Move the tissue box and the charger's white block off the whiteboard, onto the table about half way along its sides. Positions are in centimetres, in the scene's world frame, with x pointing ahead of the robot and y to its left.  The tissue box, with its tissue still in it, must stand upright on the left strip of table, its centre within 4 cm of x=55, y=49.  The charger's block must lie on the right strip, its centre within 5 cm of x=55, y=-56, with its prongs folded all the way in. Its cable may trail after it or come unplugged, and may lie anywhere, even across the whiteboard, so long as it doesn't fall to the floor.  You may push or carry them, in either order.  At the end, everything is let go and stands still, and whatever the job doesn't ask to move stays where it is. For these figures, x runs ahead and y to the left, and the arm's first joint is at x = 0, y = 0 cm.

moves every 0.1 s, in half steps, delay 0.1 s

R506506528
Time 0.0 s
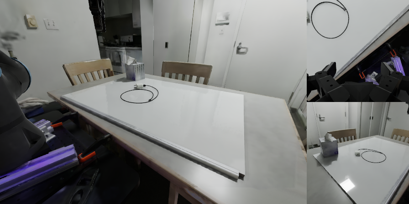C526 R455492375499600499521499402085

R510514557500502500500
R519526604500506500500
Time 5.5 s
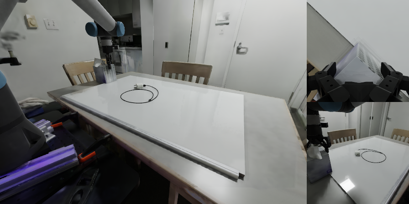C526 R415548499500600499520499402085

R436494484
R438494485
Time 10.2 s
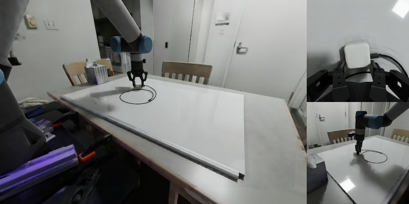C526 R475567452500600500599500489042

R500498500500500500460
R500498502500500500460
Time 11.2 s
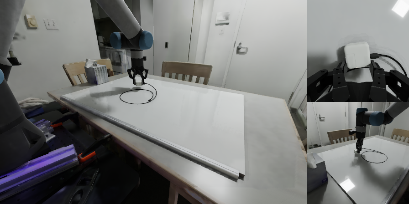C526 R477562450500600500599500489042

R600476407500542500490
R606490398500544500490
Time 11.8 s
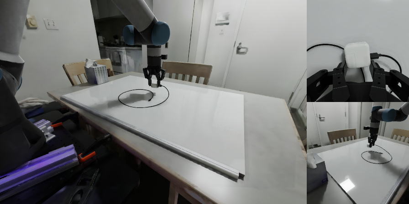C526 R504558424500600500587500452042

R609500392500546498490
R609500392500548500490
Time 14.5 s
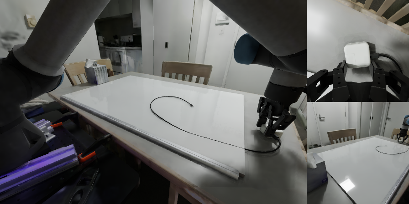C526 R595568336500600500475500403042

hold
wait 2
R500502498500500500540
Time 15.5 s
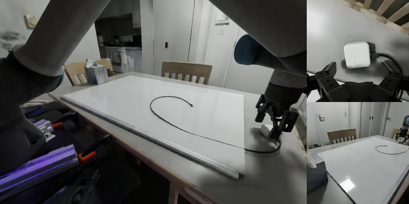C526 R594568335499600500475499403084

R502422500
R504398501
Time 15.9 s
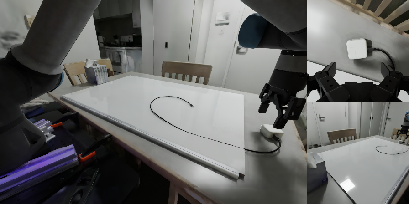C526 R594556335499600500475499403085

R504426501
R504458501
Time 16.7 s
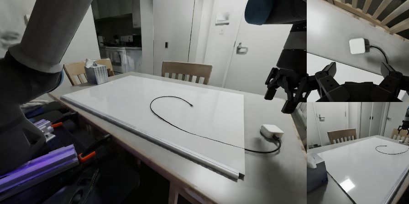C526 R595545335499600500475499403085

hold
hold
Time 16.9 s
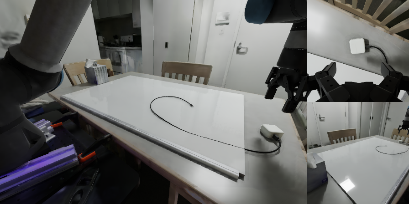C526 R595545335500600500475500403085

hold
hold
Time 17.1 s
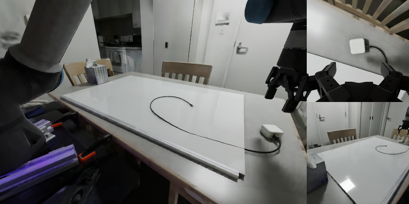C526 R595545335500600500475500403085

hold
hold
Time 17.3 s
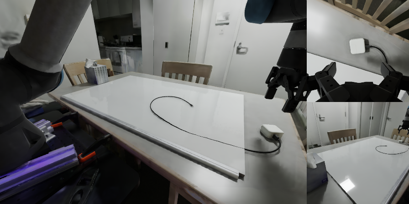C526 R595545335500600500475500403085

hold
hold
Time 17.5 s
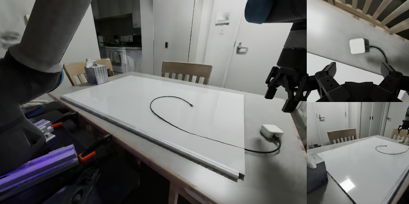C526 R595545335500600500475500403085

hold
hold
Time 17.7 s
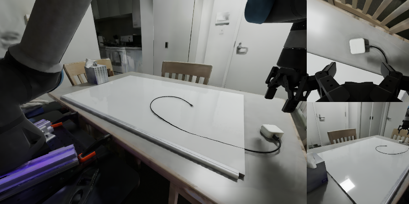C526 R595545335500600500475500403085

hold
hold
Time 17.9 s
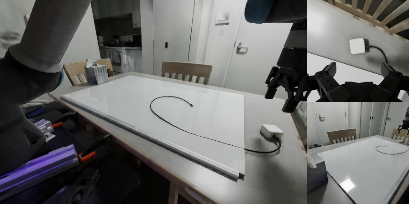C526 R595545335500600500475500403085

hold
hold
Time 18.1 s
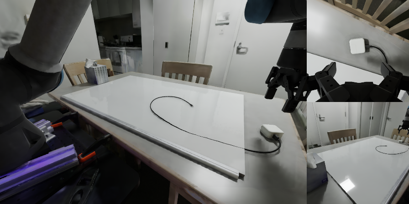C526 R595545335500600500475500403085

done
